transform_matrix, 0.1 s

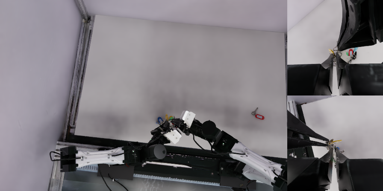R 186 55 208, 34 89 -30, 94 -35 0, 1. L 168 87 213, 83 -49 -28, -56 -77 -31, 3. Camera 11 173 1369, 23 3 -97, 11 -99 0
right matrix: 0.104 0.936 0.337 0.186 0.278 -0.353 0.894 0.055 0.955 0.001 -0.297 0.208; gripper: 0.001
left matrix: 0.066 -0.560 0.826 0.168 -0.416 -0.768 -0.487 0.087 0.907 -0.311 -0.283 0.213; gripper: 0.003

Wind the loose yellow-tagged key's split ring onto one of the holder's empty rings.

right matrix: 0.110 0.938 0.328 0.183 0.285 -0.346 0.894 0.057 0.952 -0.004 -0.305 0.207; gripper: 0.000
left matrix: 0.066 -0.560 0.826 0.168 -0.415 -0.768 -0.487 0.087 0.907 -0.311 -0.283 0.213; gripper: 0.000
